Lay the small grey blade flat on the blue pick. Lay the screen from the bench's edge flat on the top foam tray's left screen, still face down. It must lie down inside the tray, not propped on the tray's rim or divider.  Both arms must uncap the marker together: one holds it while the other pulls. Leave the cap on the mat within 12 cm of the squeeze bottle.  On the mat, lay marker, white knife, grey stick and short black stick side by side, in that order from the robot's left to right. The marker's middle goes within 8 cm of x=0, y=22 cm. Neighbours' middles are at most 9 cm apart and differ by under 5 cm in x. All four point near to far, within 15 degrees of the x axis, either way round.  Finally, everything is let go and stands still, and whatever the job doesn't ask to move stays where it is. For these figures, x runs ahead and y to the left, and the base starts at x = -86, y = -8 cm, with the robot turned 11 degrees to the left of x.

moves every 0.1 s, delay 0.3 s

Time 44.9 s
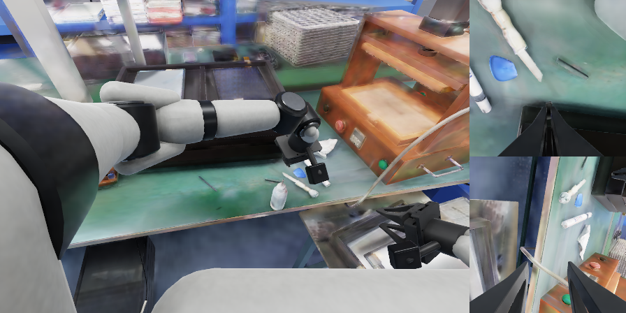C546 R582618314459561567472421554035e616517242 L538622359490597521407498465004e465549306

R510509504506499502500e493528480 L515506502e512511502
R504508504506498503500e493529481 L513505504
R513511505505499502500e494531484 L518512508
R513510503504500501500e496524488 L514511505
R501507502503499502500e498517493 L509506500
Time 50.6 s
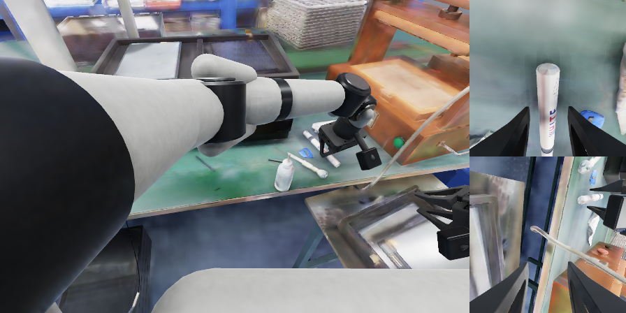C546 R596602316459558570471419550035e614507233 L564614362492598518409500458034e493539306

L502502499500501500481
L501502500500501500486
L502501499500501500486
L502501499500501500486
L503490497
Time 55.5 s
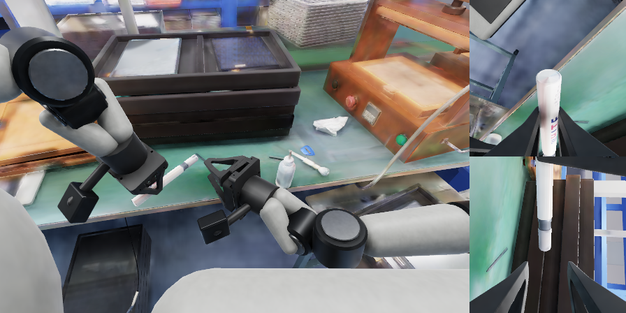C546 R488586326425514564489401510035e603557283 L464590316514598515424500565015e416508250

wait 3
R491501505
R483503509
R477503511
R476503510
R479502510
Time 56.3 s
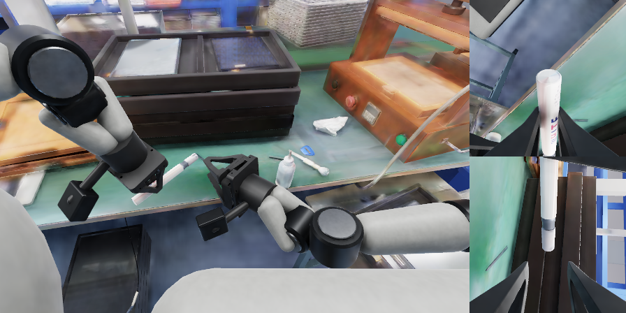C546 R485587329426515565488401509035e600558284 L464589316514598516424500565015e416508250

R482501509
R490500504e493510501
R496500500e499507498
R498501496499499501465
R498499498499499501465
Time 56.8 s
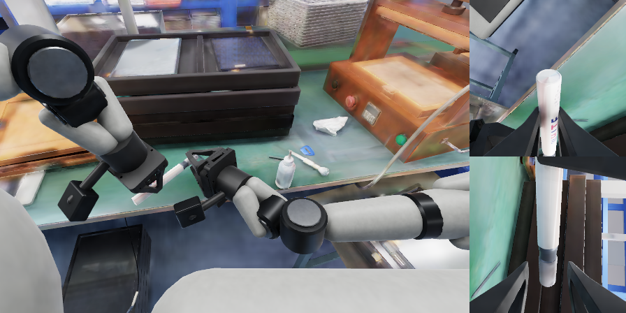C546 R477588335426515566489401509035e594564289 L464589316514598516424500565015e416508250

R498498498500499501479
R498499497500499500487
R499499497500499500487
R499499499500499500487
R503499503
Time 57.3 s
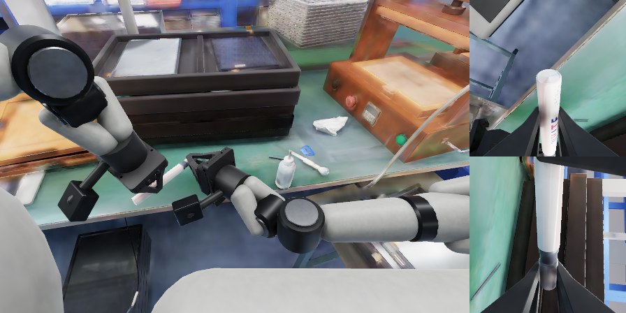C546 R477589334426514566489401510014e594566288 L464589316514598516424500565015e416508250

R506499506
R511500512
R516500518
R520501522
R524501527500504499490
R521502524501505499490 L497501497
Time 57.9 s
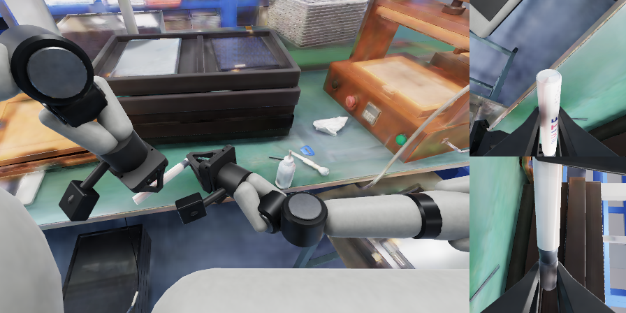C546 R477588335422514561490401510014e595565288 L464589317514598516424500565015e416508250

R518503520502506498490e506499496 L496501496
R504500503 L499501497
L499501498
R501498501
R501497501
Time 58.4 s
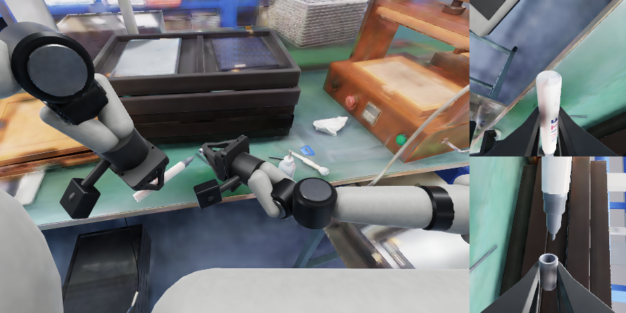C546 R484589342425515564489401510014e598563286 L464589317514598517424500565015e416508250

R501498501
R501499502
R501499502
R501499502
hold
hold
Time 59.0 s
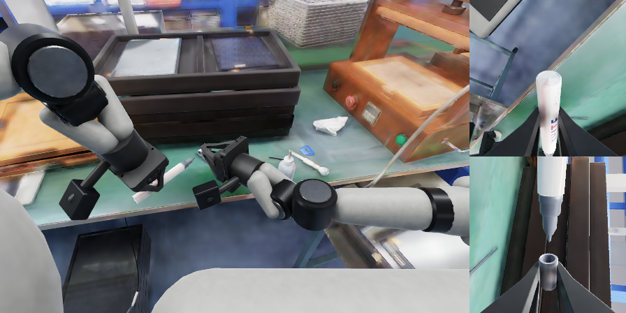C546 R484589342425515564489401510014e599563286 L464589317514598516424500565015e416508251

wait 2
R503501500495502497490 L496502504500494500490
R507504501491504495490 L493506509500489500490
R511506500484507492490 L487511517501481500490
R515508502480509488490 L486514523501476500490
R517507501478510487490 L483517525500472500490
R518507502477510486490 L483517527501471499490
R518507502476510486490e493474514 L482518527501471499490
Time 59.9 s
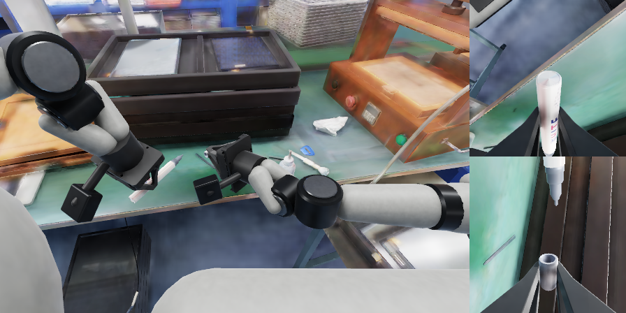C546 R487592343433533566482406528014e599560286 L459593321509598519412499548015e416509252

R516506502477510486490e488474517 L481518527500471500490
R513504502477510486490 L484521523500475500490
R513505502477510487490 L488523519500479500490
R514507502477510486490 L495525510500488499490
R515507501476510486490 L501524505500496499490
